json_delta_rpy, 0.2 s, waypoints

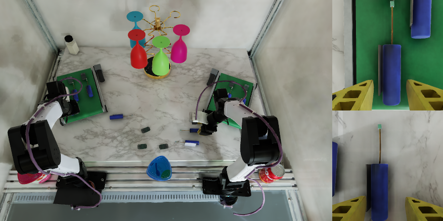R 261 -197 35, 2 44 -90, 100 4 4, 40. L 305 416 62, 43 20 -88, 41 -91 -1, 34. Camera -175 -30 946, 49 0 -87, 4 -100 3

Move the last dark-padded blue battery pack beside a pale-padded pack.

{"right": {"position": {"x": -7.3, "y": -3.4, "z": -20.8}, "rotation": {"roll": -0.6, "pitch": 2.2, "yaw": 0.5}}, "left": {"position": {"x": -0.2, "y": -0.7, "z": 47.4}, "rotation": {"roll": 0.0, "pitch": -0.8, "yaw": -0.2}}}
